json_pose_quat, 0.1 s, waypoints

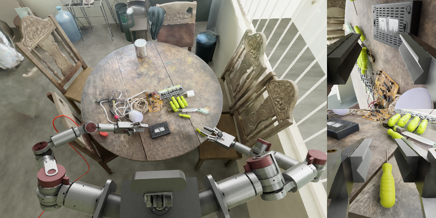R 410 -300 86, 63 72 -29, 75 -66 0, 27. L 434 100 110, 20 -81 -55, -13 54 -83, 44. Camera -112 -18 1276, 51 -1 -86, -5 -100 -1
{"right": {"position": [0.410, -0.300, 0.086], "rotation": [0.245, -0.734, -0.329, -0.541], "gripper": 0.027}, "left": {"position": [0.434, 0.100, 0.110], "rotation": [0.058, -0.108, 0.874, -0.469], "gripper": 0.044}}

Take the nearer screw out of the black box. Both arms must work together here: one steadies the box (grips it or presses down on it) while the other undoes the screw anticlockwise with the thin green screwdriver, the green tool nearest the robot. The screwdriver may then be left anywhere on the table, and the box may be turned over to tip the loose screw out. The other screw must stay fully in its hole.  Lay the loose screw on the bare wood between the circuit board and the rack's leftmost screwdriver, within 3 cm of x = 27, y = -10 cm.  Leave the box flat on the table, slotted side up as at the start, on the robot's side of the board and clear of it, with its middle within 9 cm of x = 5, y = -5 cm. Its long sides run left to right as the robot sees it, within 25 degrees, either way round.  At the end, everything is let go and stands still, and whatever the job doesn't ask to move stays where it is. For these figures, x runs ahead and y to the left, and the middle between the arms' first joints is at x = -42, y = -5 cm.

{"right": {"position": [0.411, -0.301, 0.088], "rotation": [0.243, -0.735, -0.330, -0.540], "gripper": 0.026}, "left": {"position": [0.434, 0.100, 0.111], "rotation": [0.058, -0.107, 0.875, -0.468], "gripper": 0.043}}
